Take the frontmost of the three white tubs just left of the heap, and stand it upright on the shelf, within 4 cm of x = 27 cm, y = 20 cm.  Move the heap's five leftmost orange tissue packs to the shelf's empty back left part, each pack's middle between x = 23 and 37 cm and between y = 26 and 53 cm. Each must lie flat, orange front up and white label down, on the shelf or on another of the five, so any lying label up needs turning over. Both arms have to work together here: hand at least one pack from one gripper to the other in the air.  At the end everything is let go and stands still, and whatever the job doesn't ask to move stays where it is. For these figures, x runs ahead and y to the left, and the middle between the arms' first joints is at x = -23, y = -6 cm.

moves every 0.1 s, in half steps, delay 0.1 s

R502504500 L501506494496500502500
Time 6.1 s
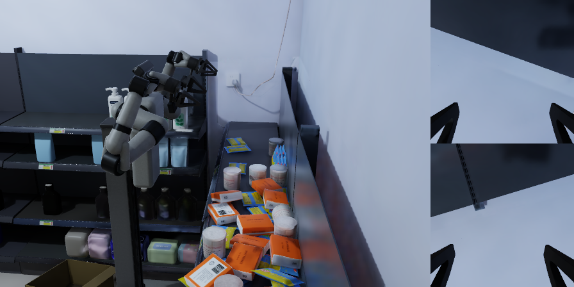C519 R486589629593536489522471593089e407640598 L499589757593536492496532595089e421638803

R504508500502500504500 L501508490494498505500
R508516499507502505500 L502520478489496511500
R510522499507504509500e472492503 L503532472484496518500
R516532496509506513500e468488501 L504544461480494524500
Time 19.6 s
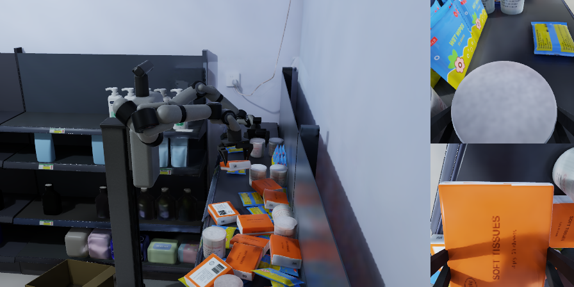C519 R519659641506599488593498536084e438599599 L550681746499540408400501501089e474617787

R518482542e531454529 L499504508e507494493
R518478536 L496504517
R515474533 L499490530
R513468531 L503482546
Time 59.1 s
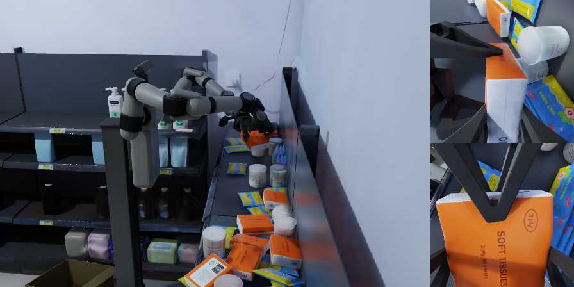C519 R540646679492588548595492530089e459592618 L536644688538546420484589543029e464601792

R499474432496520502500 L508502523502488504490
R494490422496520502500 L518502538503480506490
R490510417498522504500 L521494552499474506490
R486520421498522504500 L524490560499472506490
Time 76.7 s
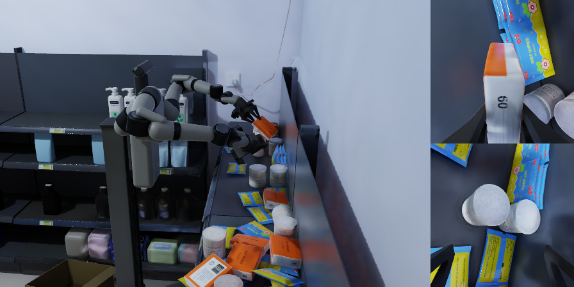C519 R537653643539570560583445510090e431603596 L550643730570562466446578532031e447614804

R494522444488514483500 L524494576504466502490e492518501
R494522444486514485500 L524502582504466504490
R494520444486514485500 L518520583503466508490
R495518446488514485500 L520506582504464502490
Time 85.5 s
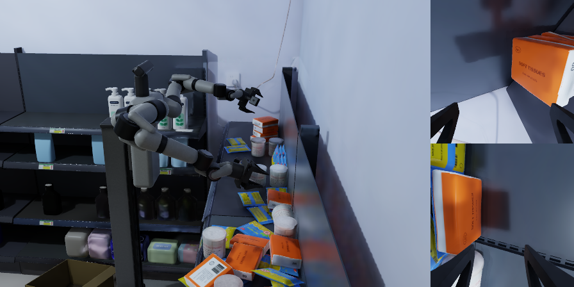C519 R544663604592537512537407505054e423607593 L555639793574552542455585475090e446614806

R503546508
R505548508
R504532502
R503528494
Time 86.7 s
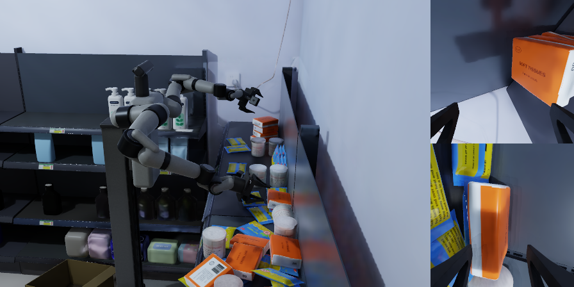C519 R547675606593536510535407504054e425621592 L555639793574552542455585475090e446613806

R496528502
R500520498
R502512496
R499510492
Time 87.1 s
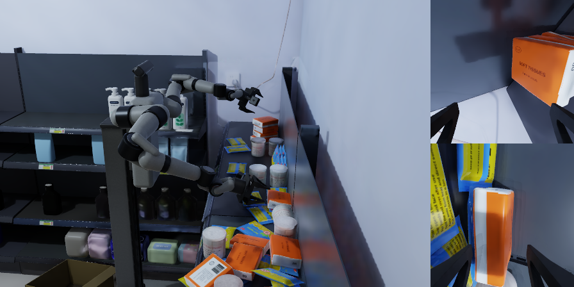C519 R547678607593536511536407504054e425623592 L555639793574552542455585475090e446613806

R499508494
R498506496
R498506496
R500506496
R500506498
R500504496
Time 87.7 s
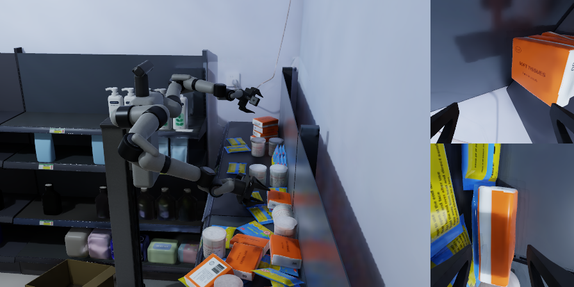C519 R547679607592537511537407504054e425624592 L555639793574552542455585475090e446613806

hold
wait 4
R502502500
R506504499
R510506499
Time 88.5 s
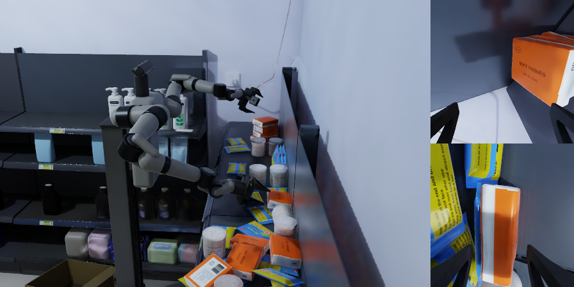C519 R547680606592538510537407504054e425625592 L555639793574552542455585475090e446613806

R514502501
R514500501
R514496501
R510494501
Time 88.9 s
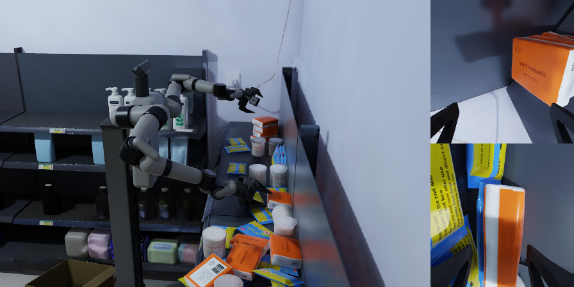C519 R548682606592538510538408504054e426628593 L555639793574552542455585475090e446613806

R512490501
R516490500
R514490499e500518502
R508490501e498512500
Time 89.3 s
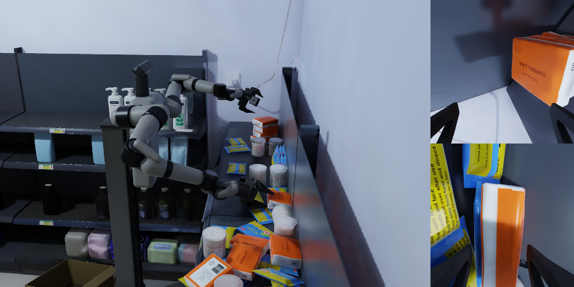C519 R551681605592538510538408504054e426630593 L555639793574552542455585475090e446613806

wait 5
R500496502
R502494502
R504488502
R506484501
R512486501
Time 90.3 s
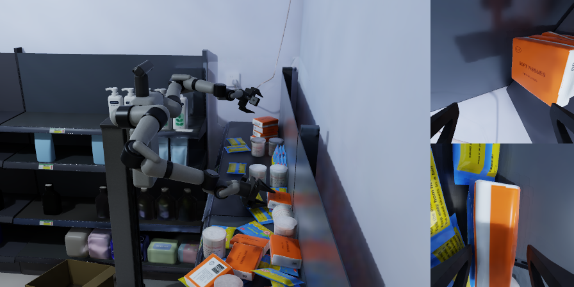C519 R551680605592538510538407505054e426631593 L555639793574552542455585475090e446613806

R518484500
R522484498
R526482499
R522480502499500494460
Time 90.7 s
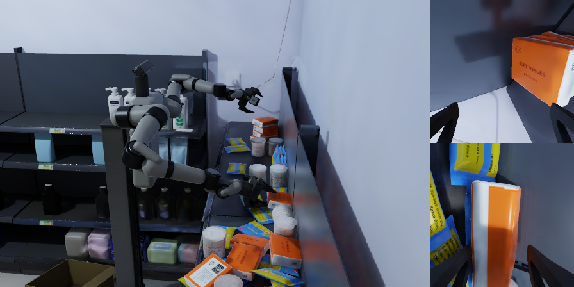C519 R552681605591540510540408505055e427631593 L555639793574552542455585475090e446613806

R500500500500500500460
R500500500500500500460
R500486496502502498466
R498484498502502498466
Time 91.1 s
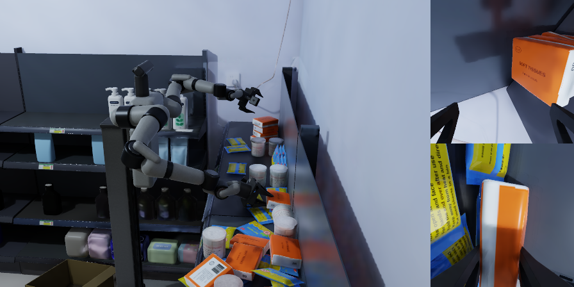C519 R551683605590542510541409506035e426631593 L555639793574552542455585475090e446613806

R498488496500500498466e498490498
R501494494
R502494496
R502494496
R502494496
R502496496
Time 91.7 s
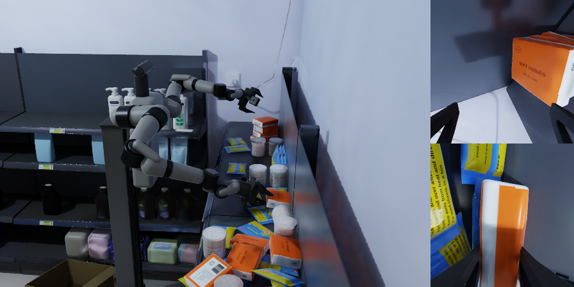C519 R551681605591541510541409506035e426630593 L555639793574552542455585475090e446613806

R502496498
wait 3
R502496500502500496490
R502492502503500492490
R502490502504500496490
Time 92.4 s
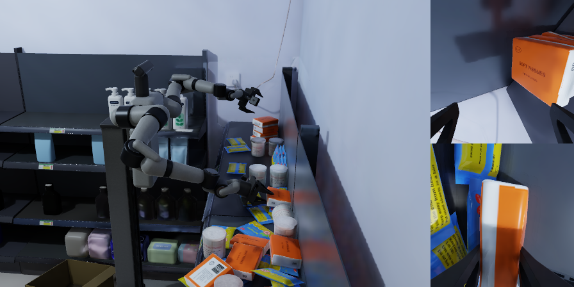C519 R551680605592539510538408506035e426630593 L555639793574552542455585475090e446613806

R500492500
R502490500500500500514
R506488499498500500510
R512492499500502500509
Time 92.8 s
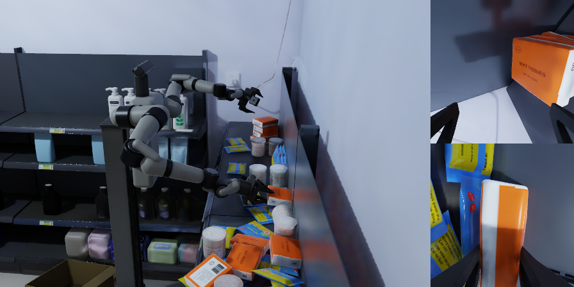C519 R551678605592537510537407504043e426630593 L555639793574552542455585475090e446613806

R518498498
R518502500
R516508496
R512502499
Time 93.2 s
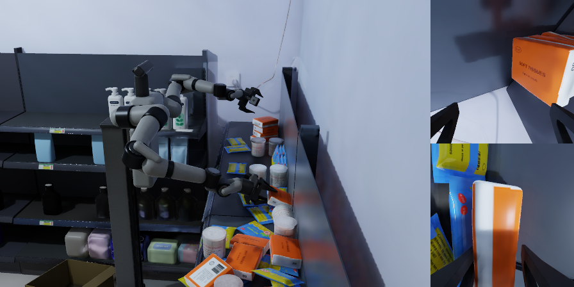C519 R554678605592537510537407503043e427632594 L555639793574552542455585475090e446613806

R510500499
R506498499498498500460
R504498500498498500460
R502498500498500500469
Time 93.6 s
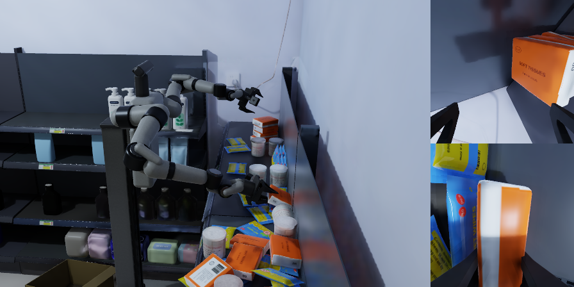C519 R555679605592537510537407504030e428633594 L555639793574552542455585475090e446613806

R504496500498500500470
R504496500498500500470
hold
hold
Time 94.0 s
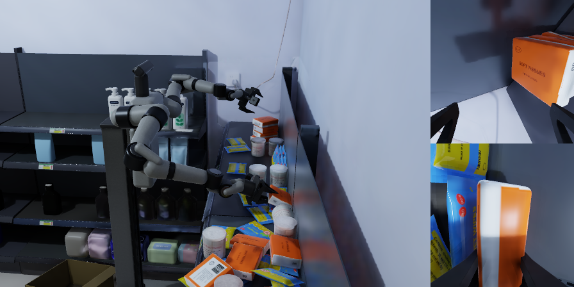C519 R555679605592538510538407504030e428633594 L555639793574552542455585475090e446613806

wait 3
R494492501
R490484501
R482468500
R476456500
R474446497
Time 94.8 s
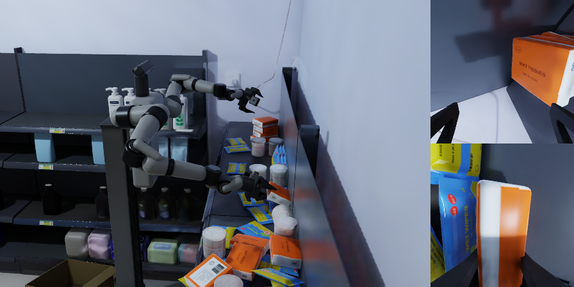C519 R554674605592537511537407504030e427628593 L555639793574552542455585475090e446613806

R473442495
R478440496
R479446496
R485476495
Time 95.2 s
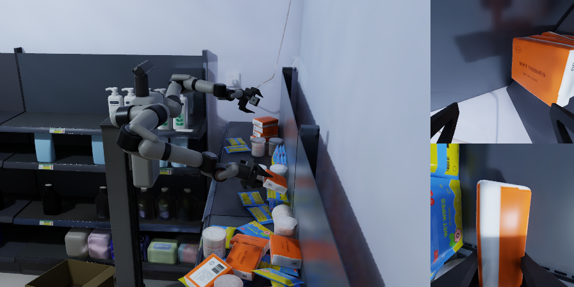C519 R549659606593536511536407505030e424613592 L555639793574552542455585475090e446613806

R492500497
R494514499
R494514501
R494514501
R494514501
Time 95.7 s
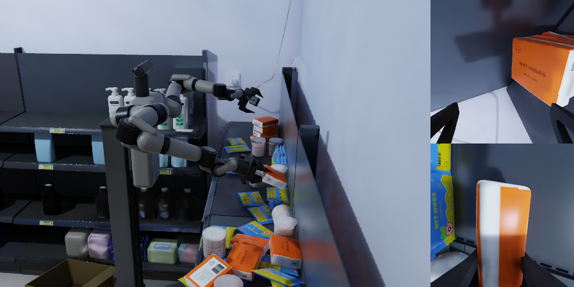C519 R549657605593537510536407506030e424609592 L555639793574552542455585475090e446613806

R496510500
R498506500
hold
hold
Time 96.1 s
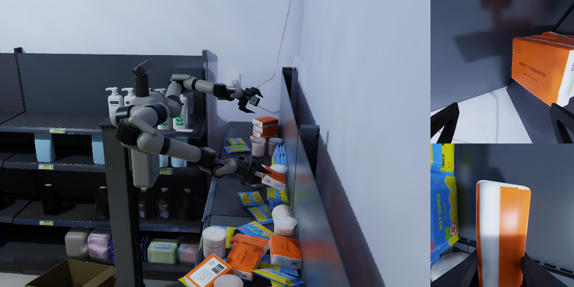C519 R548659605592537510537407505030e424609592 L555639793574552542455585475090e446613806

hold
R501500508502498502490 L499500492498502502470
R502498516503496506490 L500498484494502505470
R503494534505492512490 L502498464489502507482
R505488550508490515490 L507490449485504510500
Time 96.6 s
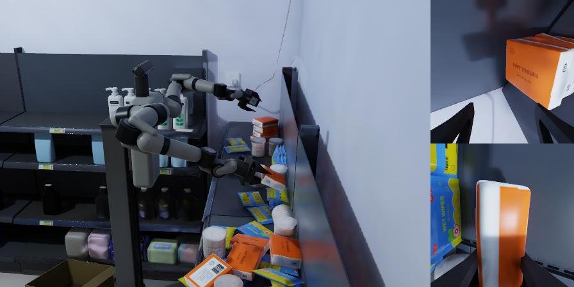C519 R548660607590541511541409503030e424610592 L554640790572557539451582470057e447610805

R509480567510486517490 L510486437483506512500
R511476573512482519490 L507496429477506514500
R512474577512482519490 L506494423477510512500
R512474577512484521490 L502504425475512513500
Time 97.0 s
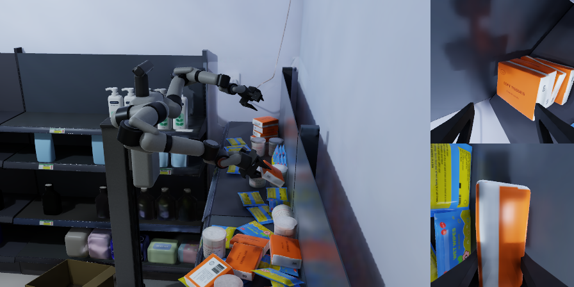C519 R549659618583551522552415501030e425611592 L556636778570566529445575462059e451603801

R510474577512484521490 L500502426475512513500
R512472577512482519490 L498500424473516511500
R511474573512482519490e533550509 L496498422473520509500e504508498
R512474575512484519490e537552512 L492498424471520507500
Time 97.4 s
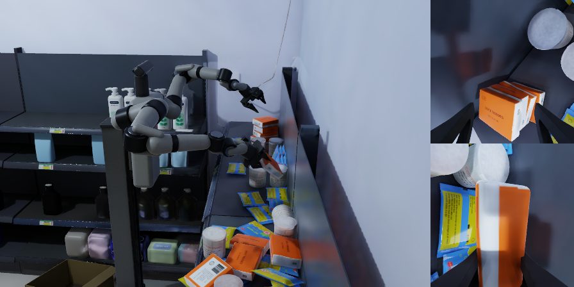C519 R550655637569562538567425501030e431619593 L556635761566574506435562455059e454600799

R511478571512486521490 L489502427471522507500
R509480573512484523490 L487502429471524507500
R509476573514484521490 L487496429471526507500
R511474573514484521490 L487490431470528503500
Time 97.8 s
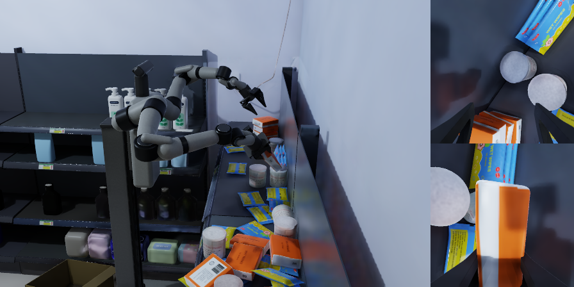C519 R552652650554567550577436502030e439626597 L554634746562576481425550456059e453603799

R510476575512484521490 L485492431470530503500
R510476575512484521490 L481496436470530505500
R510474577512484521490e560520540 L482494438472530505500
R510476575512484521490e561518544 L482490438474530503500
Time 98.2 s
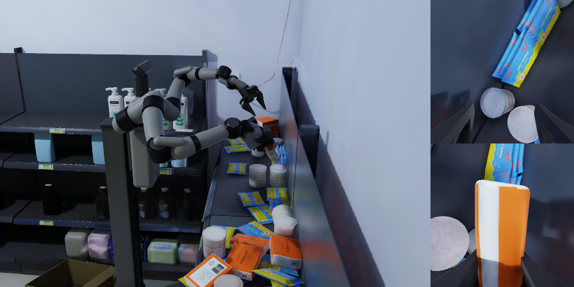C519 R553650665538570561586449505030e450630603 L551632732553571454416540464059e452605800

R508478578512482521490 L482492438474532503500
R507478574512482521490 L480492438474532503500
R506474576512484521490 L484500439476530504500
R503472570510486517490 L486506441482526504500
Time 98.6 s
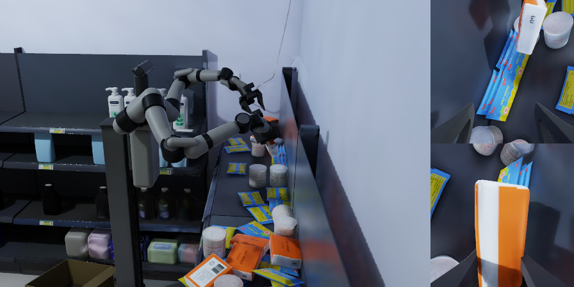C519 R555647677522569569591461510030e459632610 L548629721543562434410535475059e453607800

R499478548505490510490 L492510465490516503500
R495478535503494506490 L499518470494508503500
R491480531 L505520469496506502500
R493482529500498504490 L507522467496504502500
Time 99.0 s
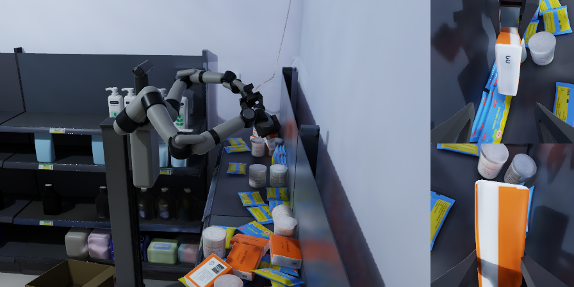C519 R555644687514567573594467513030e465631616 L547631712534557425407532482059e456606798

R493482527 L505520473498504502500
R494482523502496502490 L504516481e513482491
R494484519 L502512484e511480491
R495488515 L501508486498502500500
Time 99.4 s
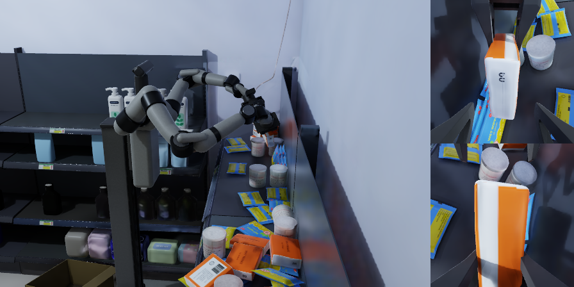C519 R554641691512566574594468513030e466630617 L549637710532558425406529482059e459605796

R495490511 L500492480498504496500
R495488515 L502500484
R495488515500496500490 L503502486498502500500
R495490513 L501500488
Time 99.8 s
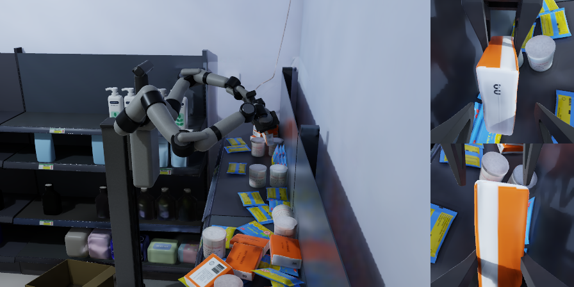C519 R553640693512567574594469513030e467629618 L549636707531557424406530484059e460603795

R497492506 L499500494498502498460
R498496502e502486498 L500502496500502498460e502486498
R500496502e502486498 L500502496500502500460e502486498
R500494502500498500472 L496504496500502502473
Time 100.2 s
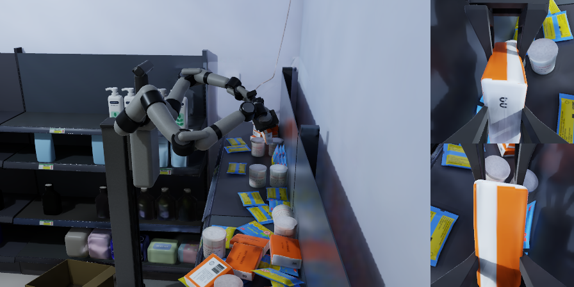C519 R553641694510567574594470514028e467629618 L550636706531555423406530483028e461602795

R500490500500498498472 L496500496500502500473
R500490500500500498472 L496500496500502500473
R502494500 L496500496
R500496500 L496502496
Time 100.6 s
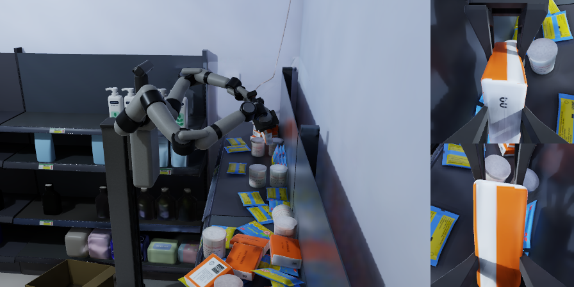C519 R553640694510567574594470514028e467628618 L550636706532555423406531483028e461602794

L498502498
L496504498
L496504498
L498502498
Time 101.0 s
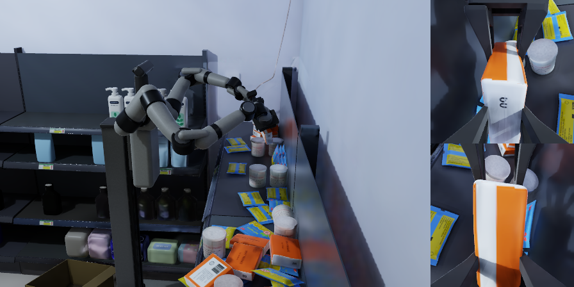C519 R553640694510567574594470514028e467628618 L550635706532555423406531484028e461601794

L498502498
L498502498
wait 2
R500500500500500500540
R500500500500500500540
R500496498500500500540 L500500498500500500472
R501498494500500500536 L511492507498496496472
R500490482500500500522 L509492507498496496472
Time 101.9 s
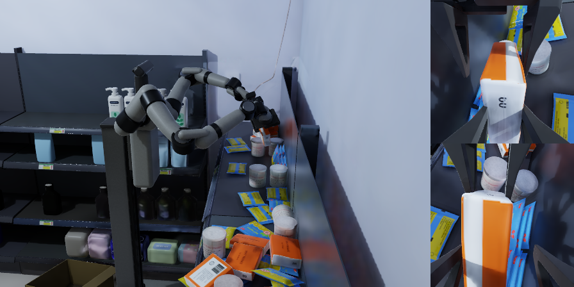C519 R552639694510567574594469515078e467627618 L548637704529557423405529487029e461601794

R499484472500500502511 L507492505
R496470464 L507496511502494500490
R496464458 L508500515506492499490
R496454456 L509500529512484501490
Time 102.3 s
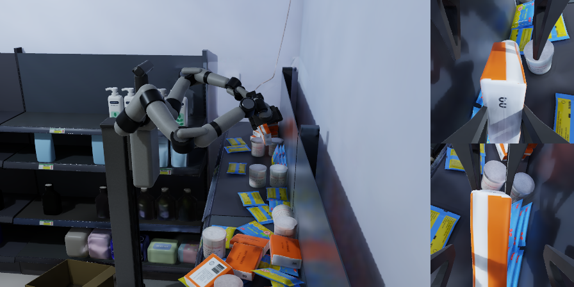C519 R552632690510566575594469515088e467624616 L549637706531557424406530483029e461601794

R496450458 L510494537514480501490
R496452464e491456487 L513490549520476500490
R497454468e491454489 L514494559524472500490
R501464470 L516492563526470499490
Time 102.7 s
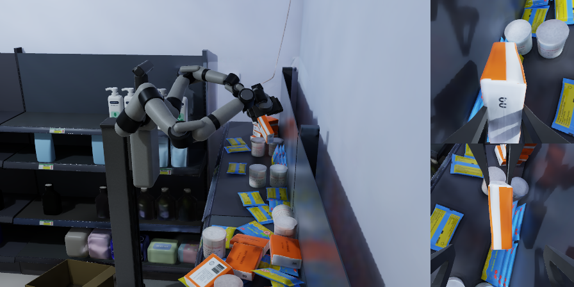C519 R551620684510565575594468515088e466618614 L551637715542567438409531472029e459598795

R500474478 L514492563526472499490
R501490486 L515494565526472499490
R501500488 L515494565528474499490
R499506492e491480495 L515494569528474499490
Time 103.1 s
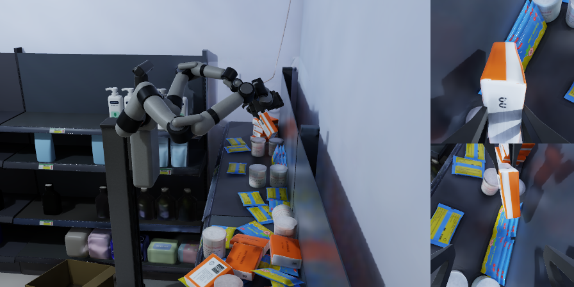C519 R551617682510566574594468515088e465614614 L554637727550575457415535462029e458595794

R499508492e491476493 L515494569530474497490
R503506490 L515492571530476495490
R505504489 L513492571528478497490
R503506494 L513492573528480495490
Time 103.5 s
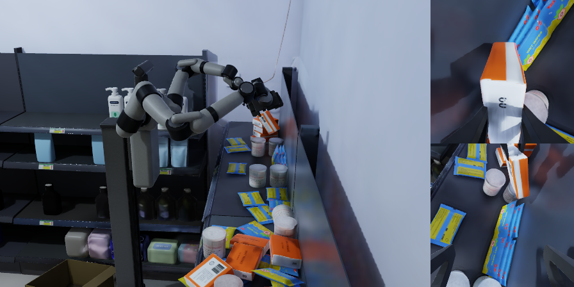C519 R550616682509566575594469516088e464612613 L556637741555581482422543456029e458591793

R502506496 L513490573527482493490
R500504498e494482497 L511490573527484493490
Re494480497 L509490571525486493490
L509492569525488491490
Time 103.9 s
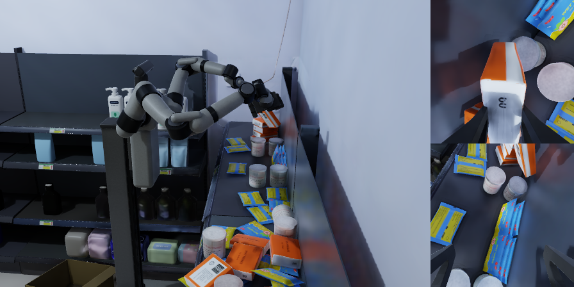C519 R550618681509567574594470516088e464611613 L559636757559580506429555455029e458588792

R500494502 L507492570525488489490
L505490572523490488490
L505490572523492486490
L507488572520492484490
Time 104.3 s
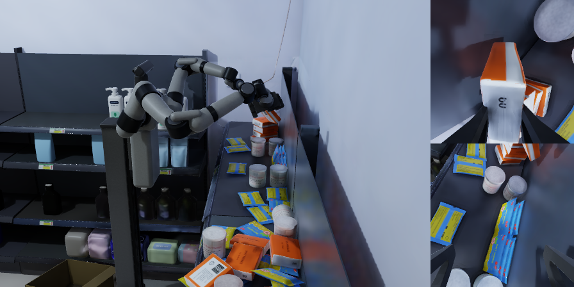C519 R551617681510566574594469515088e463610613 L560636769563575521436565460029e456589794

Re496484498 L505490572520494484490
Re494484499 L505488572518494484490
L503488570516494482490
L504488564516496482490
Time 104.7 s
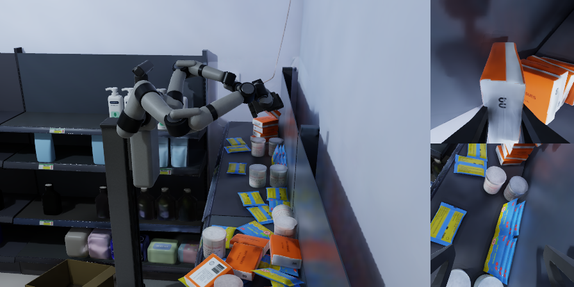C519 R550618681509567574594470516088e463608613 L561635784569565533444576467029e453593798

L504496560514496482490
L501496534509498489490e490532517
L501512514503500494490e495530511
L501526506504500496490
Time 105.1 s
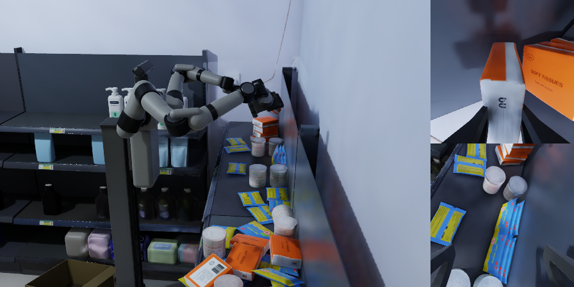C519 R551617681510566574594469515088e463608613 L562635794574555539452583472029e450600802

L501534510
Re496486500 L497538510
Re496484500 L501522506502500498490
L503514506
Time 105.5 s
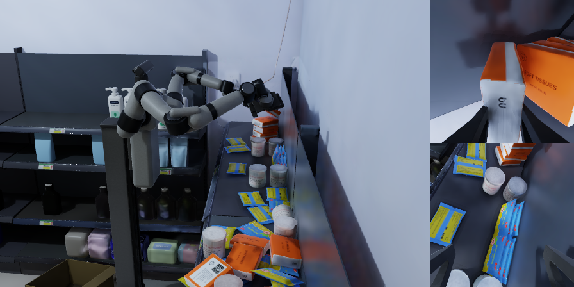C519 R551618681509566574594470515088e463607613 L561641795574554540453584473029e450602803

L502514504
L501512506
L502508504502500496490
L502508504
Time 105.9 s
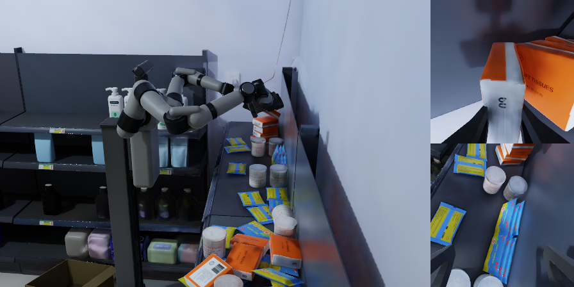C519 R551618681509566574594470515088e462606613 L562643796574553541454585474029e450604803

L500512504
L500506504
L500504502
hold
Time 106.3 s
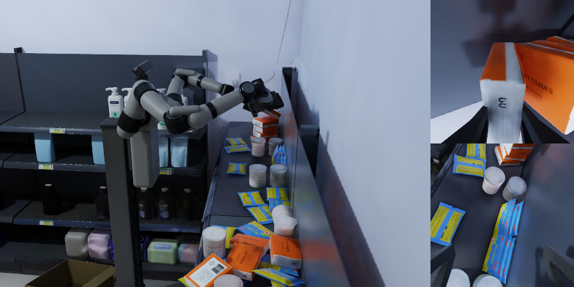C519 R551617681510566574594469515088e462606613 L562645796575552541455586475030e450605803

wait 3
L500502502502500500526
L500504502502500500526
L500508500500500500540
L500508500500500500540
L502506498500500500530
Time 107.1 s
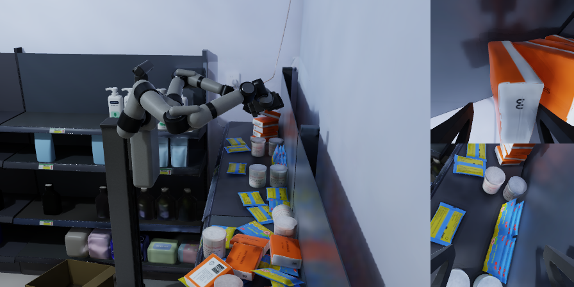C519 R551617681510566574594469515088e462606613 L562646797575551541455586475077e450606803

L500508498500500500513
L496500496
L491494493
L480484486
